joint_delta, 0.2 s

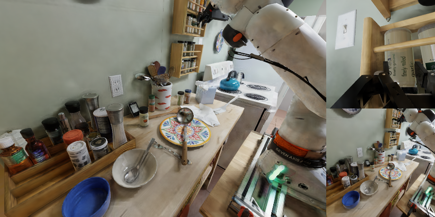R joints 9 49 -87 -61 85 118 -39, 728 -443 562, 75 -30 -59, 37 93 0, 43. Camera 88 565 407, 63 -63 -46, -69 -72 4

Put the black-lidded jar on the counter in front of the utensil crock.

R500500500501499500501460
